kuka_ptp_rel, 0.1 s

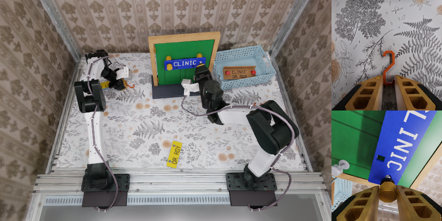R joints 34 98 45 54 29 -111, 440 -116 227, 100 7 0, -2 36 93, 24. L joints 5 154 137 -74 32 92, 512 272 13, 4 -52 -85, -100 -7 -1, 17. Camera -181 22 950, 49 3 -87, 0 -100 -3

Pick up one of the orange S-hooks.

R: PTP_REL {A1 0.00, A2 0.04, A3 0.12, A4 -0.01, A5 -0.01, A6 4.20}
R: GRIP(0.0)
L: GRIP(0.0)
